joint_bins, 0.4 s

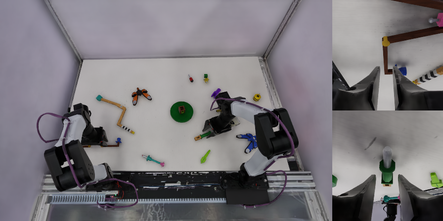R joints 15 97 51 -45 -14 82, 230 -163 25, -8 25 -97, -92 -39 -3, 36. L joints 19 77 44 -60 -2 -71, 176 340 56, -6 2 -100, 100 0 -6, 19. Camera -150 17 968, 48 2 -88, -1 -100 -3

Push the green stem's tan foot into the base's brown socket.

128 127 127 129 128 128 108 128 128 128 128 128 128 53
